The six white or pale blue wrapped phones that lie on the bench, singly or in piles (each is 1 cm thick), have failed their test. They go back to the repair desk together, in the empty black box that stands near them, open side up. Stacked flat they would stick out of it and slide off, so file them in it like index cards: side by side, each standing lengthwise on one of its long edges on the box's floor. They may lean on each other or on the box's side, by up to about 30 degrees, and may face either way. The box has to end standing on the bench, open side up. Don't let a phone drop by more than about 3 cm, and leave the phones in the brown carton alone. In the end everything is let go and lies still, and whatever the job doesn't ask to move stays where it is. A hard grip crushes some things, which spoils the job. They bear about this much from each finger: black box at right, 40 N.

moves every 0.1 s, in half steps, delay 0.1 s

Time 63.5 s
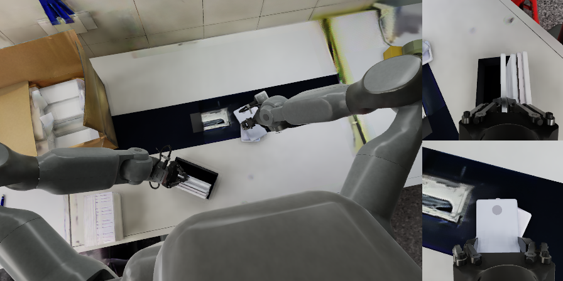C573 R539765347487596524587500549072e594614309 L479751286548588502463522410014e385622268

R500500500500500500488 L498502500
R500490500 L497492495
R500478500 L494482492
R500470502 L494474490
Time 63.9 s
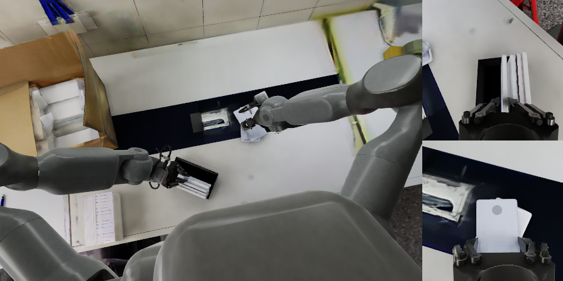C573 R538764347487596523587500549072e595613308 L479750286548588501463522410016e384620267

R501468504 L494474492
R501470504 L494476490500500500515
R499470504 L494476490500500500515
R499480504 L496486493498500500511
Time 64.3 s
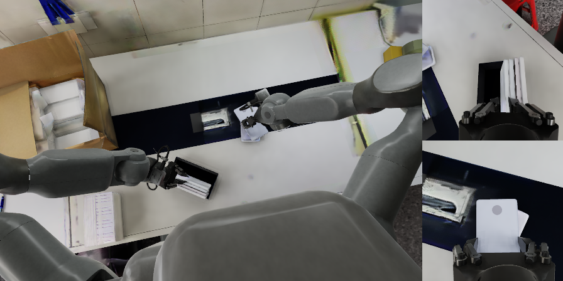C573 R539759347487596523587500549072e596611307 L478745284548588502462522410023e383618265

R499490504 L497496497
hold
L496502501
hold
